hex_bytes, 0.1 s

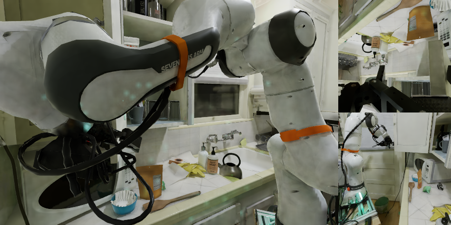R -126 140 443, 28 58 77, -95 3 32, 88. Camera 519, 0 9 100, 100 0 0

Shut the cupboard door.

75471C8D788283886A000
